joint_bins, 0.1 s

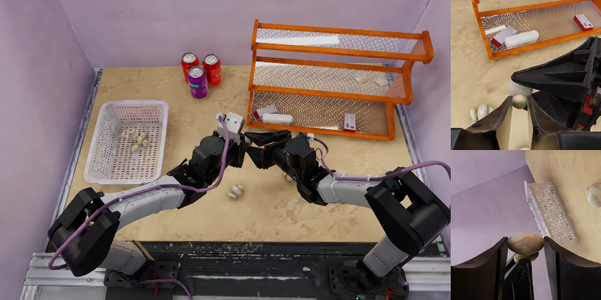R joints 38 94 39 39 3 106, 348 9 155, 78 56 -29, -38 4 -92, 42. L joints -44 80 42 23 -13 -10, 330 30 174, 83 -49 -28, -48 -87 11, 18. Camera -158 29 963, 51 5 -86, 3 -100 -4

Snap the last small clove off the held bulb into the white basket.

128 128 128 128 128 128 0 126 113 122 118 126 128 0
